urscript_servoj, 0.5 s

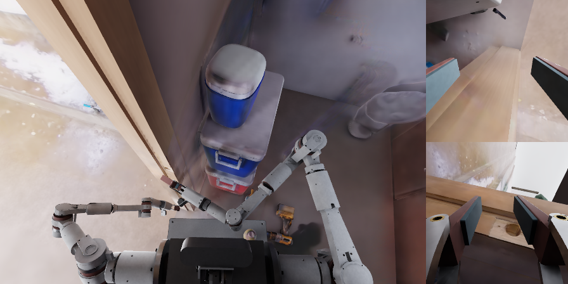R joints 4 100 3 -124 17 76 -13, 300 200 880, 52 83 -20, -4 26 96, 39. L joints 36 40 20 -115 -42 47 105, 296 280 298, 5 -26 -97, 14 96 -25, 78. Camera 41 -2 1716, 46 3 -89, 2 -100 -2
servoj([0.0772, 1.7410, 0.0521, -2.1644, 0.2898, 1.3313, -0.2199]) # right
rq_move(127) # right
servoj([0.6264, 0.7050, 0.3437, -2.0131, -0.7399, 0.8263, 1.8299]) # left
rq_move(0) # left

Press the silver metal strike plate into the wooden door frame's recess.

servoj([0.0746, 1.7454, 0.0496, -2.1671, 0.2893, 1.3269, -0.2197]) # right
rq_move(126) # right
servoj([0.6285, 0.7438, 0.4164, -1.9106, -0.7292, 0.7096, 1.7587]) # left
